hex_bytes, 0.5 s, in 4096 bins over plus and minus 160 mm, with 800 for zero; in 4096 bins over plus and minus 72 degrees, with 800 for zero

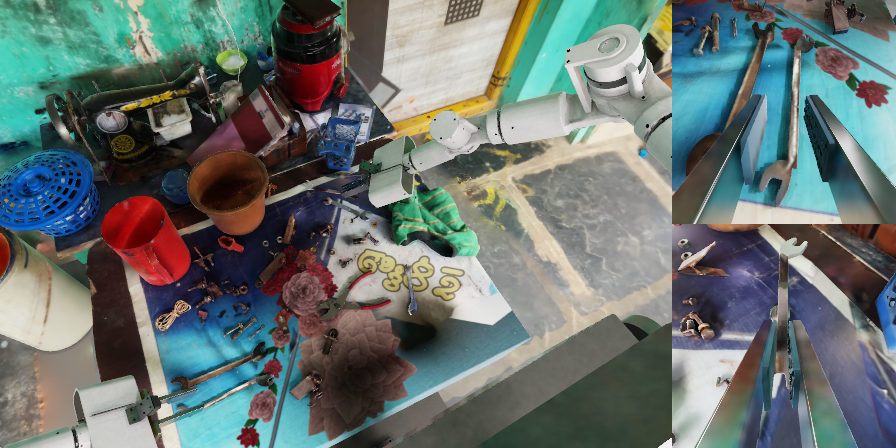R 31 841 591, -73 68 8, 15 5 99, 7. L -268 848 111, 70 61 38, 53 -7 -85, 26. Camera 893, 0 86 51, 100 0 0

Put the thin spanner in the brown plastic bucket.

BAA3196DD9AE941980FFFDCF53A7C189785A44CA80
